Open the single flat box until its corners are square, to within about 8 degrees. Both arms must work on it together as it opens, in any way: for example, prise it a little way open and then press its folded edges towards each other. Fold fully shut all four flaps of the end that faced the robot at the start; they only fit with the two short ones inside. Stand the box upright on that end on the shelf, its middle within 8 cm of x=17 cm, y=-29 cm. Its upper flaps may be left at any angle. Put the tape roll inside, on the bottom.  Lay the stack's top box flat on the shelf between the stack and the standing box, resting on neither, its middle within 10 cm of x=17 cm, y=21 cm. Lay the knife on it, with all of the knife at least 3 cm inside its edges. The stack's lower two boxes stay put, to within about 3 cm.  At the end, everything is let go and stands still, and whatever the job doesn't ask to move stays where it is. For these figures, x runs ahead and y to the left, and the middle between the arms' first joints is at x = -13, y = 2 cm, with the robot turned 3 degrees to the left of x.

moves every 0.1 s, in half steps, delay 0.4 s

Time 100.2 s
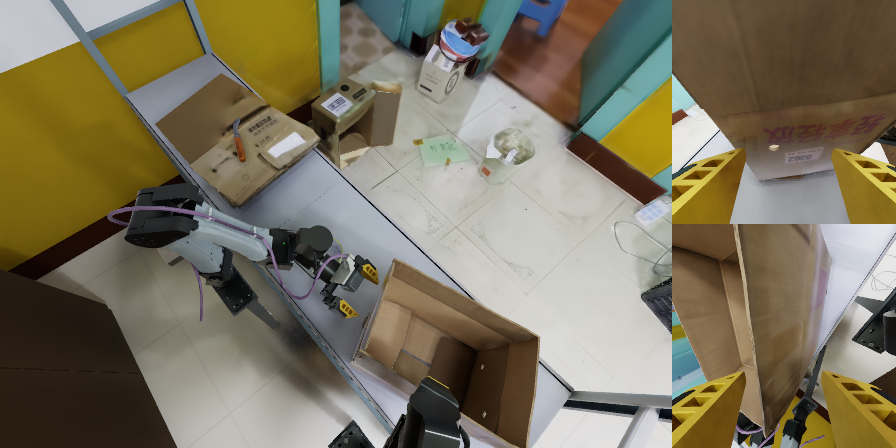C564 R536660242526588541456548424070 L520694293580529447445499417081

R496522510491496506500
R497518508493496504500
R497514508494496503500
R497514508494496503500
R496514507494496503500
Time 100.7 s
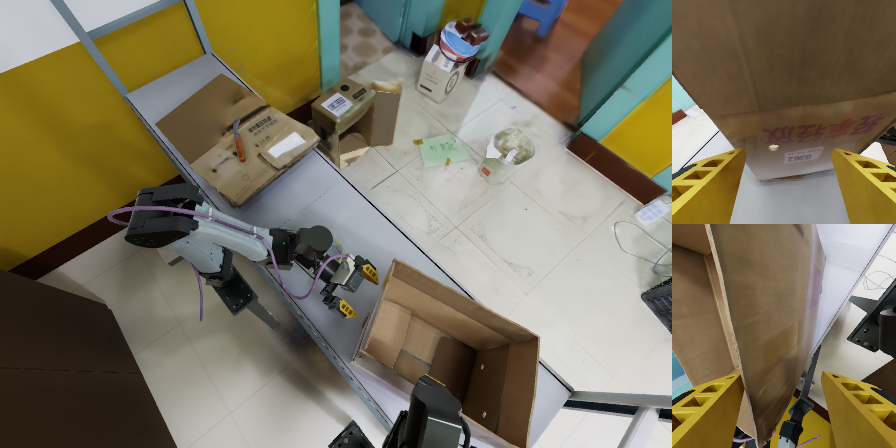C564 R536663242523590538455544422070 L520694293580529447445499417081

R497514506494496503500
R497512506494498503500
R497508506
R497504503
hold
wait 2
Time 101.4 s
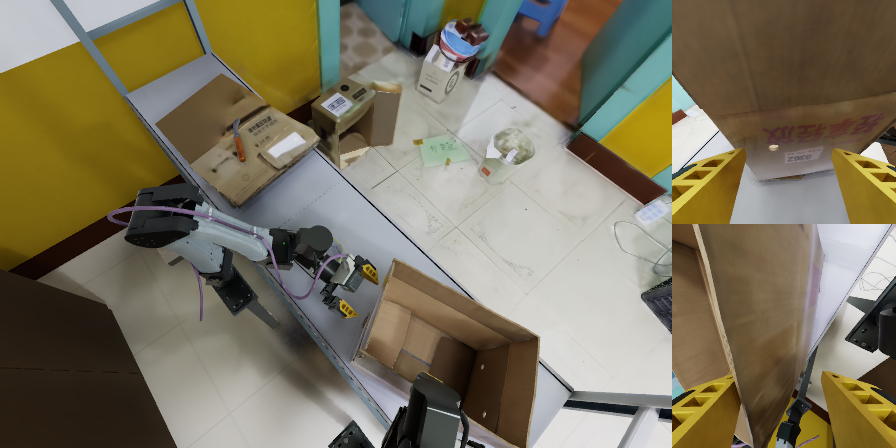C564 R536665243522591536456542421070 L520694293580529447445499417081

hold
R497502494499500501460
R496504490499500501460
R493508487497500503460
R492508483497500503469
R490508481496500504480
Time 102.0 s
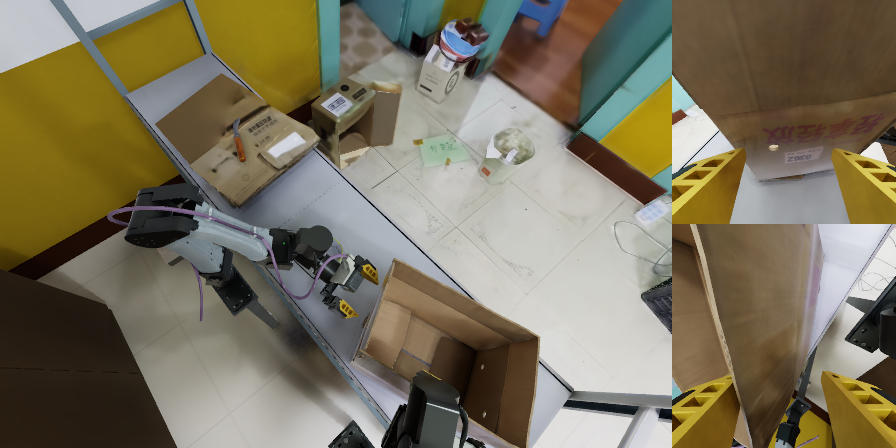C564 R535665243521591535456541420051 L520694293580529447445499417081

R492506483
R492504483 L513500493
R493504484 L526500486
R495502486 L534498481
R496502487 L543498481
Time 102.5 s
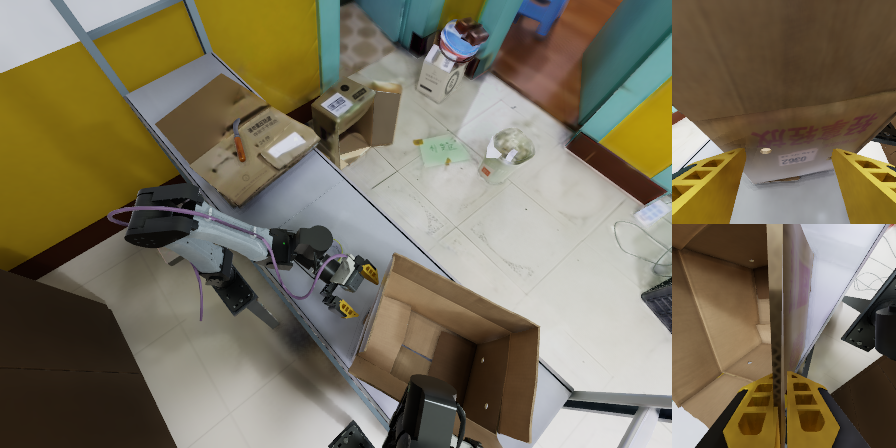C564 R535667242520592533455539419003 L520694293580529447445499417081

R496502487 L543498481
R495502489 L544496480
R494500491 L544496480
R496500493 L544494480
R497500497 L546494481
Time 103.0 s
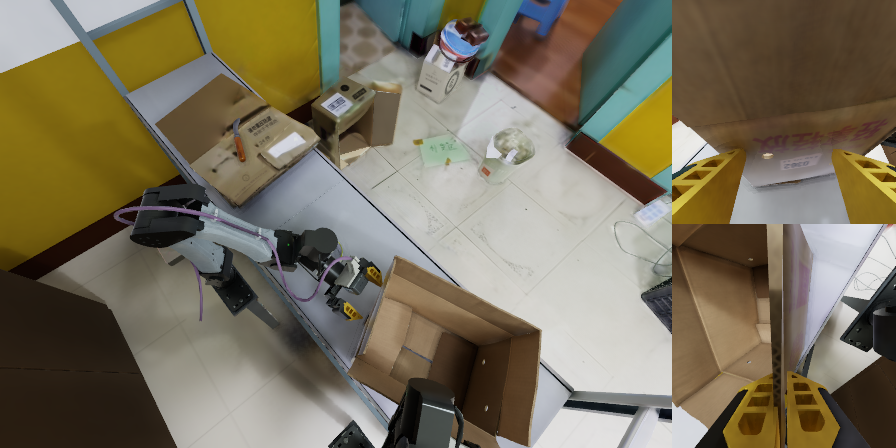C564 R534667241520592533455539420003 L523695291579530446444499417081

L546494481499494496500
R504498499 L548494481499494496500
R511498495 L551494478499494496500
R524498488 L558492474
R533498482 L564494471499494496500
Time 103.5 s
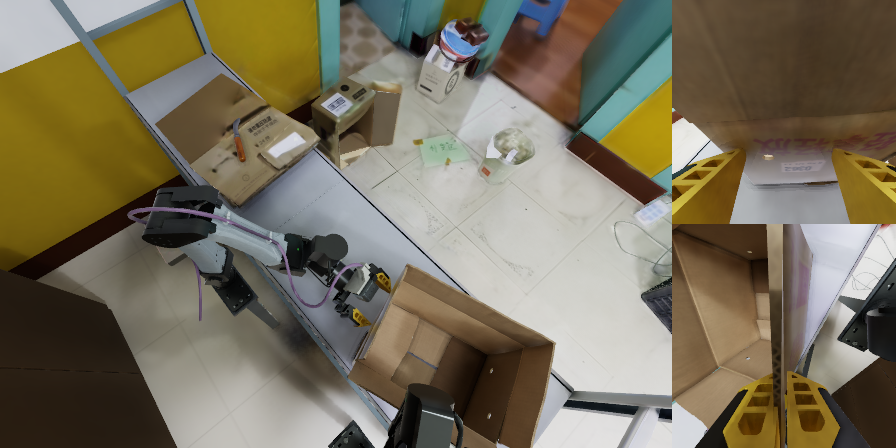C564 R534667240521592533454539420003 L528695287578530446443499418081

R541498480500494500499 L568494467499494499500
R544500480500490500499 L570496466499494499500
R546500478501488499499 L570500466
R547500480501486499499 L567506466
R531500492501484499499 L549510475499494504500
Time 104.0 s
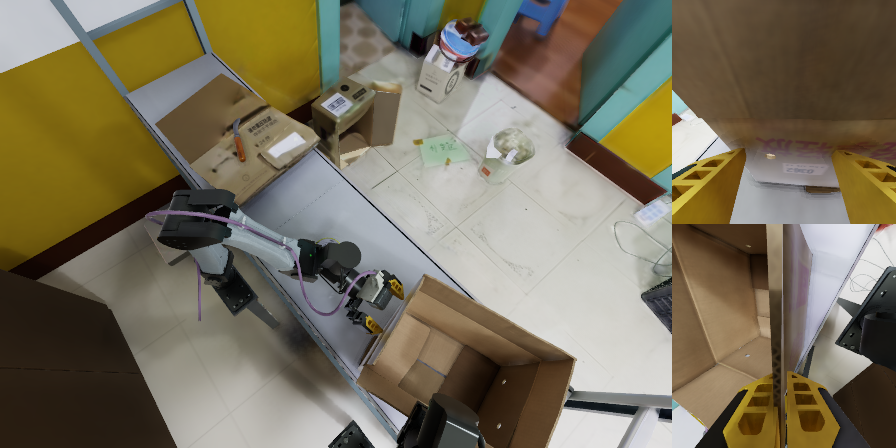C564 R539667236521593531451538422003 L536694283578530446443500418081

R528500495500482500499 L543514478499494504500
R530498496500484500499 L543518478498494507500
R531498492501486501499 L549518475500494506500
R524498496500486500499 L539518479500494506500
R518498496500488500499 L531520481500494506500
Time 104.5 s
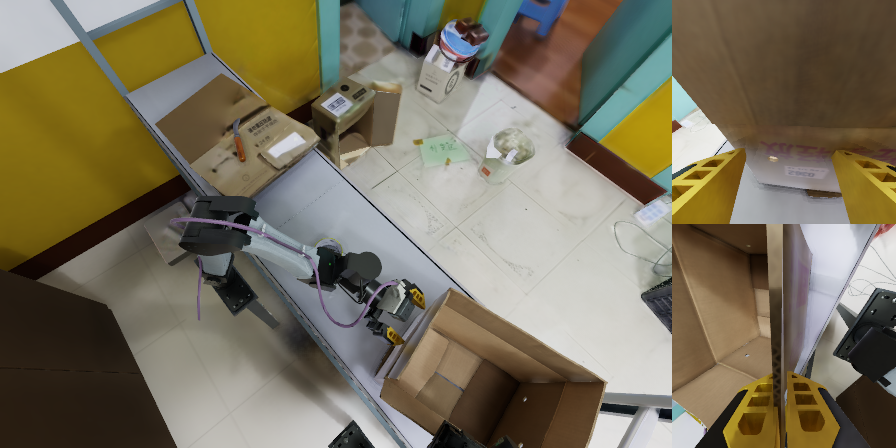C564 R547667230522592531450538422003 L546692278579527445443501418081

R517498497499490501499 L530520482498494507500
R518498496499490501499 L533520482498494507500
R519498493499492501499 L531520481500494506500
R519498493500492503499 L531522481500494506500
R519498493500492503499 L532522478500494506500
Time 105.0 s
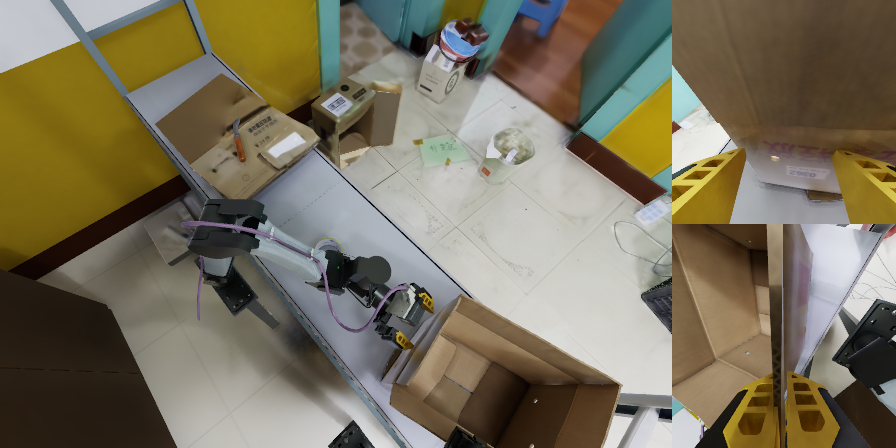C564 R552667228521592532452539421003 L550692275579527445443501418081

R514498495499492501499 L527524479500494506500
R510498499500494500499 L522524482498494507500
R504498501 L517524483498496507500
R503498500 L516526485500496508500
L516526485501496507500
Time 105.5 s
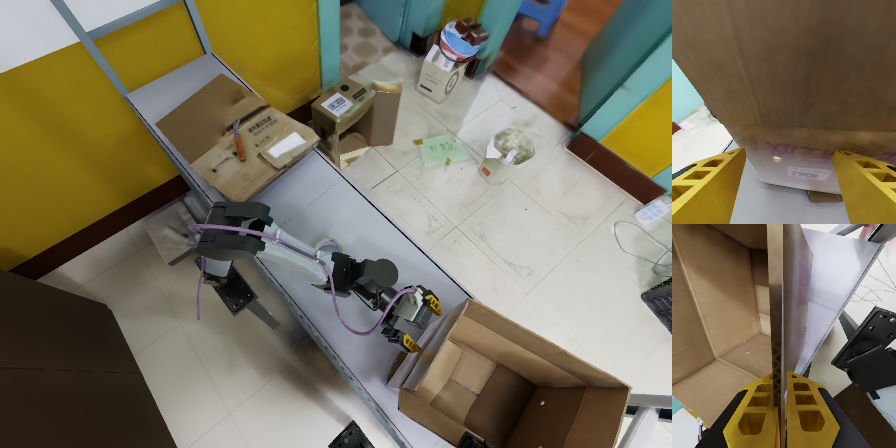C564 R556667227521592532453538421003 L554692274580527446443502418081

L516524485500496506500
R501498501501494501499 L512524486500496506500
R499498504501492501499 L506524489500496506500
R497498506501492501499 L504522490501498504500
R494498506501492501499 L503522492
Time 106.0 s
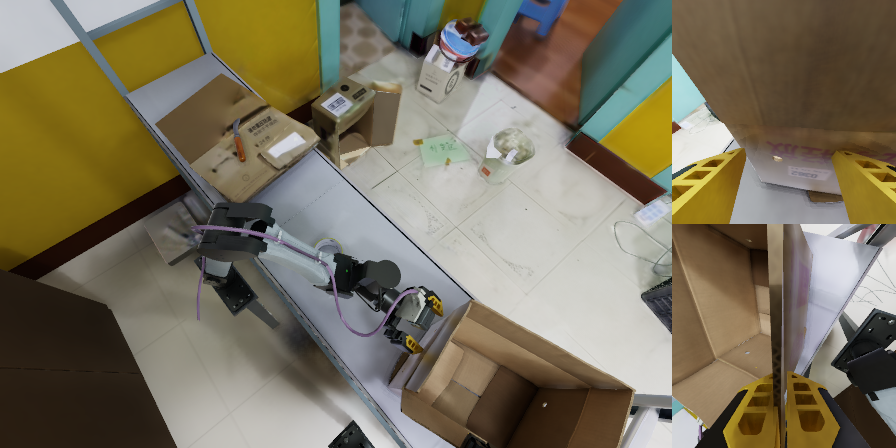C564 R556667226522592532452538421003 L555692273580527446444501417081

R494498506501494501499 L503522492
R493498507501494501499 L502522490
R491498506501494501499 L502522490
R491498506501494501499 L502522490
R491498506501494501499 L502522490
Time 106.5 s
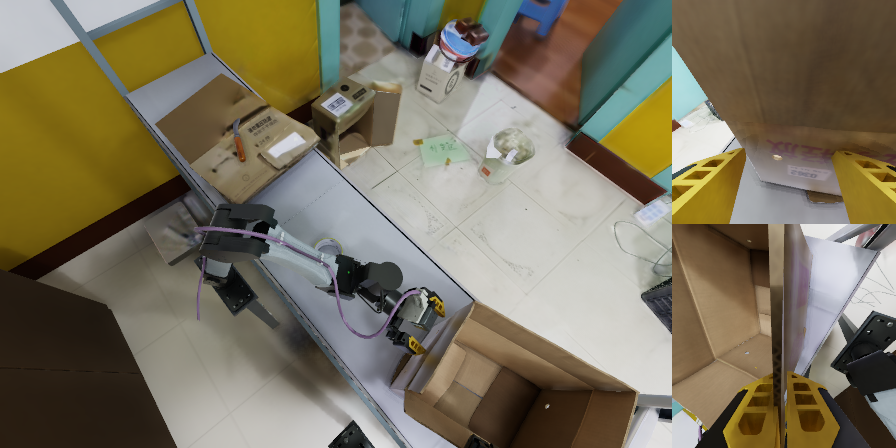C564 R557667226522592531452538421003 L556692273580527447445500417081

R491498506501494501499 L502522490
R491498506501494501499 L500520492
R491498506501494501499 L500522492
R491498506501494501540 L483516500503496506460
R491498506501494501540 L465510506503492506460
R493474496506502486533 L452510496503490506460
R497450483512512469510 L442502492501490504460
R505424482515514458505 L442478475500494497468
R505406482518516452500 L444462465497496491491
R523414506513514465500 L445462466497494491500
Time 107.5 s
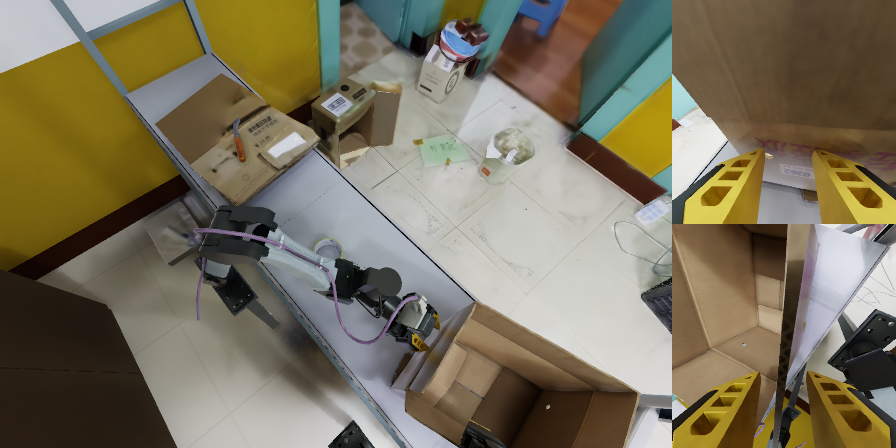C564 R554667228517592534459538417045 L553696271580531448446499416032

R539430526510512479500 L448466469496494493500
R563460545503514497500 L458466479496492493500
R585478551498522507500 L468464487494492491500
R599486554496528507500 L475464494496492490500
R587486536497530500500 L480466502496494490500
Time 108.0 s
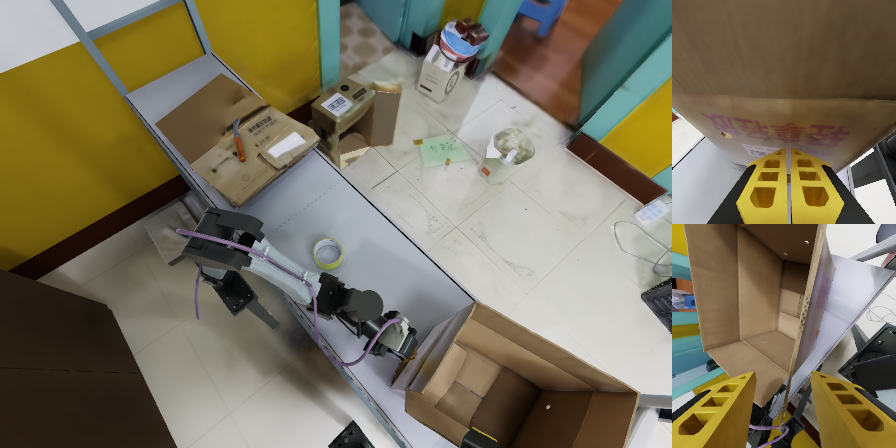C564 R552653229536582545472555421050 L542697260579534449445500416000

R584482535499530496500 L487466507494494491500
R583480540500528497500 L496466507494496491500
R588478554499524499500 L500464506494496491500
R576488538499524499500 L500464506494498491500
R573496538499524499500 L504464501494498491500
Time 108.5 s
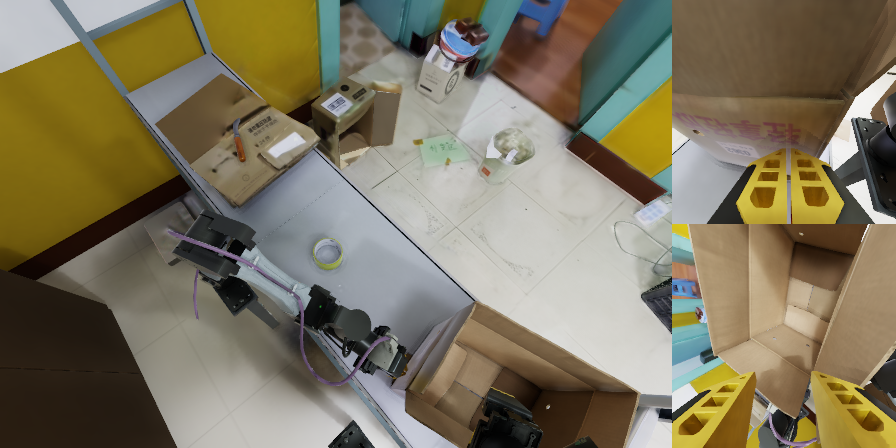C564 R562653240523588541466547418050 L539697254579534450447500415000

R573494538499524496500 L510464499494498491500
R578490547500522494500 L513464496496498490500
R585500554499522496500 L513468499494498491500
R585504557499522496500 L508478506496498493500
R581500552500522494500 L506486509497498494500
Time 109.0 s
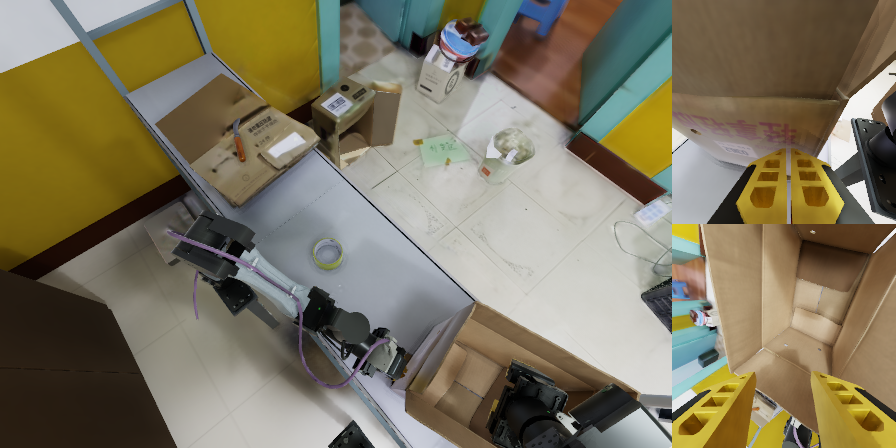C564 R572652251519590539463544418050 L538697253580534450447500415000

R582504554500522494500 L506486509497498494500
R580508548499522496500 L506486509497498494500
R570510538496522496500 L506486509497498494500
R553526518490522498500 L506486509
R535534499486522500500 L506488509
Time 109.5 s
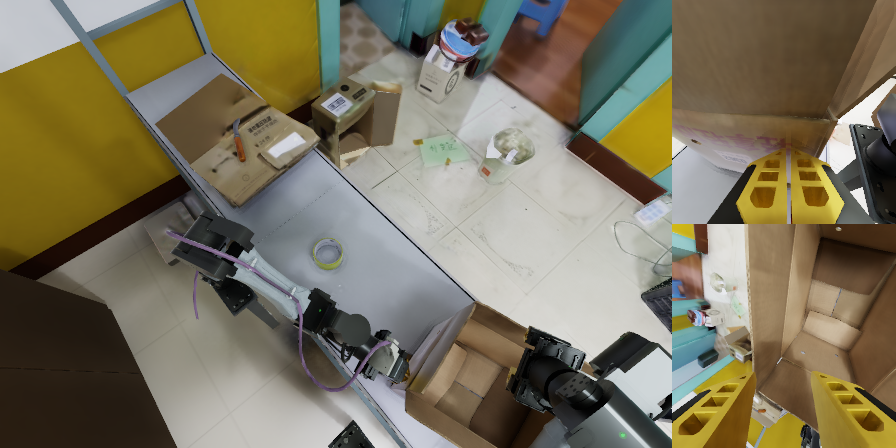C564 R582654264515591538462541417050 L539694252581532450447500415000

R528536489486522500500 L503492506
R527532488486520500500 L501494504
R527538488486520500500 L501498504
R528538489486520500500 L500500506
R526540489484520501500 L499502504
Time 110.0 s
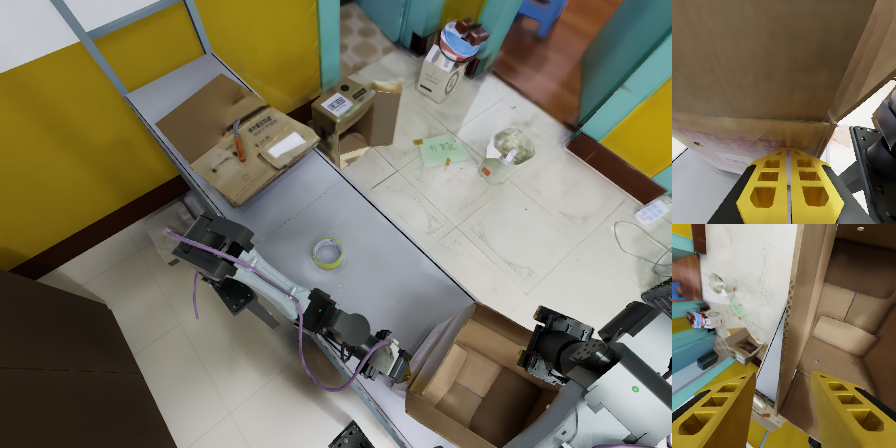C564 R588657270514592537461539417050 L540693252581530450447501415000

R530536491486520500500 L499502504
R530538491486520500500 L499502504
R528542489486520500500 L499502504
R527540491486520500500 L499502504
R528530492489520497500
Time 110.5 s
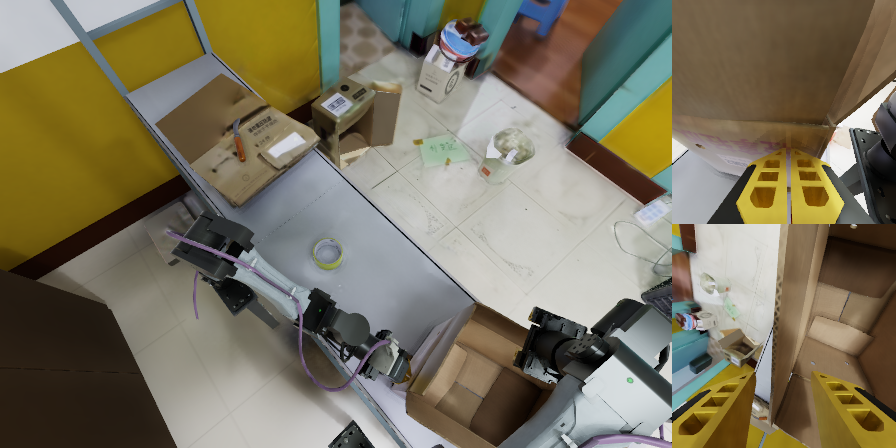C564 R588660270512594533460535415050 L540693252581529450447501415000

R533522494492520494500 L497502500
R531520492492520494500 L497504500
R531520492493520496500 L497504500
R531520492493520496500 L497502500
R531520492493520496500 L497502500
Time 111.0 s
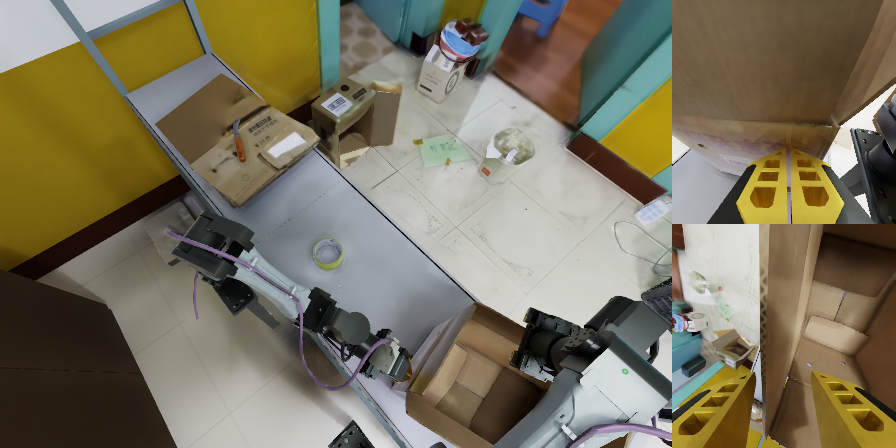C564 R587663269510595529459531414050 L540692252582529450448501415000

R530516493494518494500
R524510496496514496500
R516504496499510496500
R509500497
R503498497
R499496499
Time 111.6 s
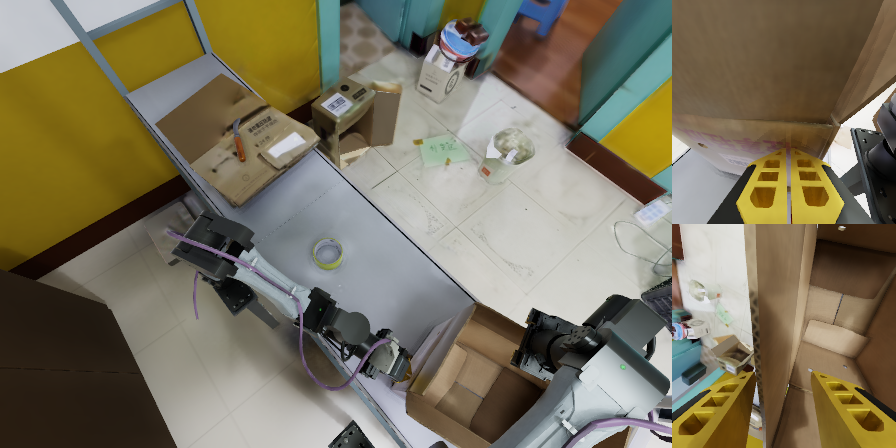C564 R590666269513596526454529416050 L540693252582529450448501415000

R497496497
R497496497
R497496497
R496496499
R497496497
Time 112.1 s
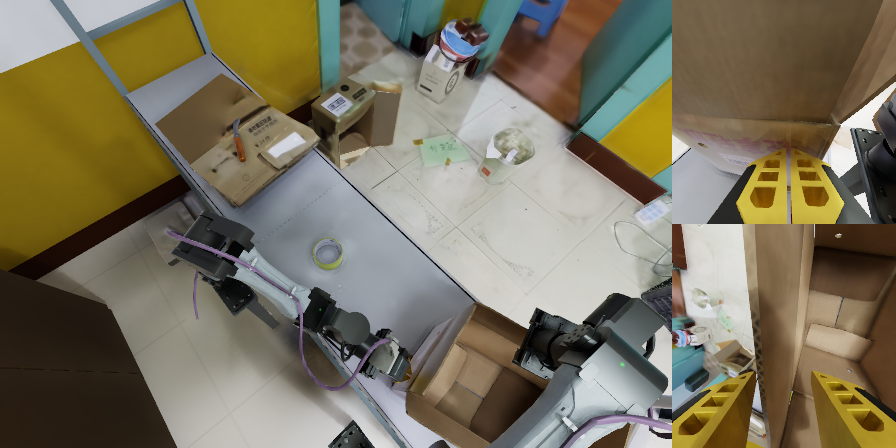C564 R591666269514596525452529417050 L540693252582529450448501415000

R497496497
R496496499
R497496497
R496500496497498503460
R493504493496498504460
R493508490491498506471
R493512490490498507490
R494514491489498505500
R496516490487498507500
R490516496487498507500
R483516500487498507499
